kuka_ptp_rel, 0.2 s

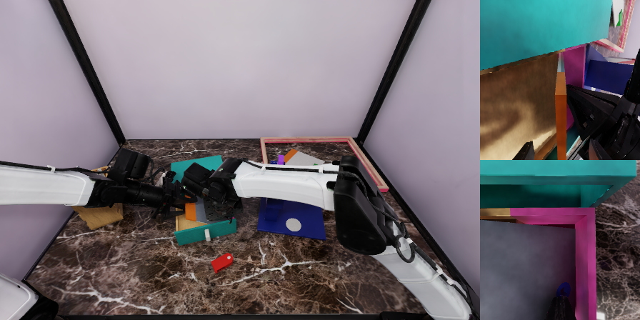R joints 67 144 125 -57 21 47, 299 55 44, 42 5 -91, 22 -97 5, 0. L joints -25 89 41 -1 38 -54, 282 152 97, 20 -78 -59, 14 -58 80, 45. Camera -89 1 581, 76 1 -65, 0 -100 -1

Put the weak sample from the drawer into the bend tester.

L: PTP_REL {A1 -0.02, A2 0.00, A3 0.02, A4 0.16, A5 -0.18, A6 -0.20}
L: GRIP(41.4)
